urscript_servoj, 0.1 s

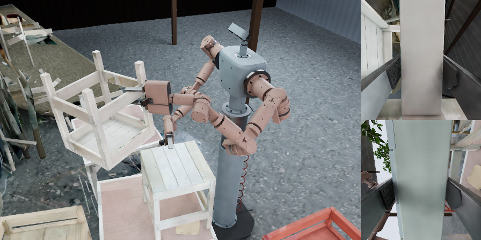R joints 138 -111 -104 -22 101 52 -22, 509 212 354, 25 97 0, 0 0 -100, 63. L joints -157 -60 119 -81 112 -46 100, 714 298 794, 81 -58 -8, 7 -3 100, 52. Camera 906 1477 1471, -28 -78 -56, -94 34 0
servoj([2.4068, -1.9321, -1.8144, -0.3842, 1.7550, 0.9045, -0.3772]) # right
rq_move(60) # right
servoj([-2.7477, -1.0431, 2.0686, -1.4071, 1.9502, -0.8082, 1.7448]) # left
rq_move(92) # left

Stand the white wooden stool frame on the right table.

servoj([2.4072, -1.9318, -1.8135, -0.3860, 1.7533, 0.9054, -0.3747]) # right
rq_move(190) # right
rq_move(217) # left
